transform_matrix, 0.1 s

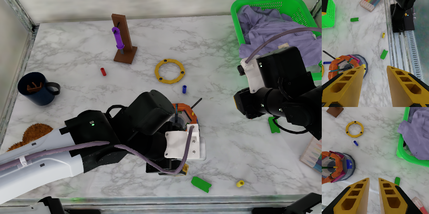R 287 -186 164, 53 15 -83, 33 -94 4, 16. L 140 -22 162, 1 -63 -77, -100 5 -5, 44. Camera -4 8 696, 45 4 -89, -1 -100 -5
right matrix: 0.779 0.334 0.531 0.287 0.298 -0.942 0.155 -0.186 0.552 0.038 -0.833 0.164; gripper: 0.016
left matrix: -0.070 -0.998 0.006 0.140 -0.771 0.050 -0.635 -0.022 0.633 -0.049 -0.773 0.162; gripper: 0.044

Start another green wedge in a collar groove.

right matrix: 0.749 0.401 0.527 0.293 0.335 -0.916 0.221 -0.179 0.571 0.011 -0.821 0.171
left matrix: -0.309 -0.950 -0.045 0.117 -0.828 0.292 -0.478 -0.050 0.467 -0.111 -0.877 0.167; gripper: 0.045
